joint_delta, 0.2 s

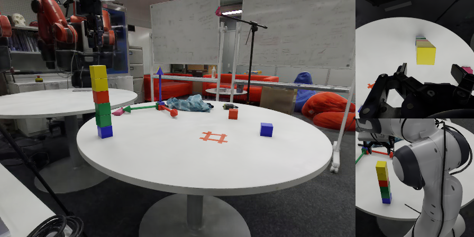R joints 25 -7 -5 -115 -1 109 34, 496 175 366, 0 0 -100, 24 97 0, 89. Camera 25 -567 324, 77 57 -28, 59 -81 1

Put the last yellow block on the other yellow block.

R500507500507501496499500
